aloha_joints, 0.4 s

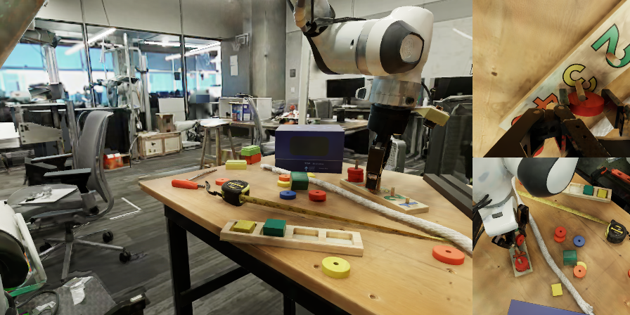R joints -7 39 6 -84 4 119 -112, 703 -4 33, -3 11 -99, -95 -30 0, 36. Camera 63 -305 233, 62 75 -21, 77 -64 -2
[-0.118, 0.674, 0.096, -1.474, 0.065, 2.085, -1.960, 0.43]

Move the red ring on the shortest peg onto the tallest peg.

[-0.084, 0.547, 0.075, -1.570, 0.016, 2.074, -1.902, 0.00]
